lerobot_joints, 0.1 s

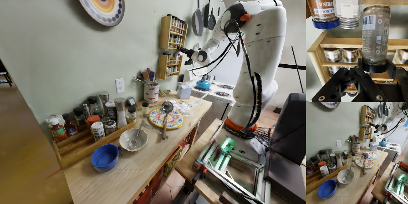R joints -11 14 -32 -112 139 106 -138, 670 -361 493, 93 9 34, -9 100 -1, 49. Camera 7 633 457, 63 -63 -45, -69 -73 5
{"j1.pos": -10.7, "j2.pos": 13.7, "j3.pos": -32.3, "j4.pos": -112.2, "j5.pos": 138.7, "j6.pos": 105.8, "j7.pos": -137.9, "grip.pos": 55}

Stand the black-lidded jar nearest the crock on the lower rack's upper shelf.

{"j1.pos": -10.5, "j2.pos": 16.3, "j3.pos": -31.7, "j4.pos": -111.1, "j5.pos": 139.6, "j6.pos": 106.0, "j7.pos": -138.7, "grip.pos": 10}
